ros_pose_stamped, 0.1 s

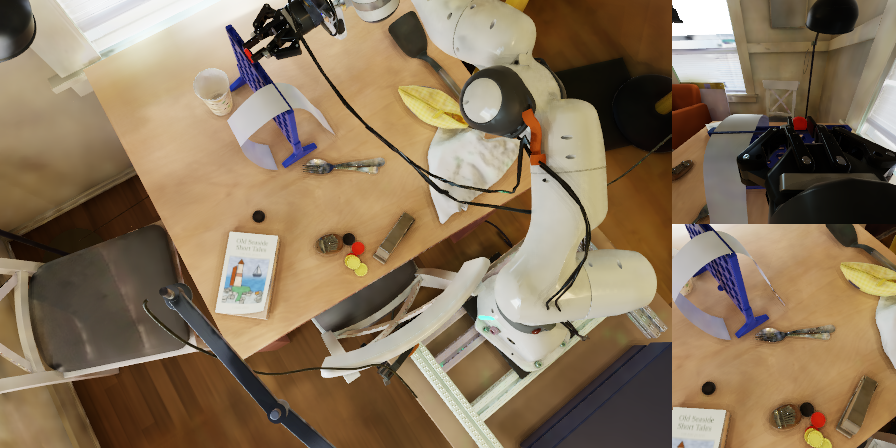R 766 143 260, 4 99 -14, 100 -4 -1, 31. Camera 161 366 1236, 19 -13 -97, -60 -80 -1
pose: {position: {x: 0.7660, y: 0.1433, z: 0.2600}, orientation: {x: -0.547, y: -0.521, z: -0.470, w: 0.456}}
gripper: {position: 0.0306}

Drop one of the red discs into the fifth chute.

pose: {position: {x: 0.7680, y: 0.1424, z: 0.2612}, orientation: {x: -0.547, y: -0.520, z: -0.472, w: 0.455}}
gripper: {position: 0.0000}
